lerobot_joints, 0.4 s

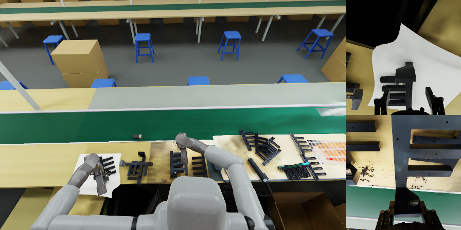R joints 74 4 -92 -53 -50 -32 64, 585 -12 106, 44 -8 -89, 0 100 -9, 46. L joints -81 87 100 -92 45 -52 -49, 349 525 112, 10 14 -98, -40 91 9, 69. Camera -96 54 1217, 66 0 -75, -1 -100 -2
{"right_j1.pos": 73.9, "right_j2.pos": 4.0, "right_j3.pos": -91.9, "right_j4.pos": -53.4, "right_j5.pos": -50.4, "right_j6.pos": -32.2, "right_j7.pos": 64.2, "right_grip.pos": 66, "left_j1.pos": -81.5, "left_j2.pos": 86.8, "left_j3.pos": 100.0, "left_j4.pos": -91.8, "left_j5.pos": 45.0, "left_j6.pos": -51.8, "left_j7.pos": -48.9, "left_grip.pos": 99}

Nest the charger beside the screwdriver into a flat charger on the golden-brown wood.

{"right_j1.pos": 71.7, "right_j2.pos": 4.9, "right_j3.pos": -93.1, "right_j4.pos": -55.3, "right_j5.pos": -51.6, "right_j6.pos": -29.9, "right_j7.pos": 63.7, "right_grip.pos": 39, "left_j1.pos": -81.5, "left_j2.pos": 86.8, "left_j3.pos": 100.0, "left_j4.pos": -91.8, "left_j5.pos": 45.0, "left_j6.pos": -51.8, "left_j7.pos": -48.9, "left_grip.pos": 100}
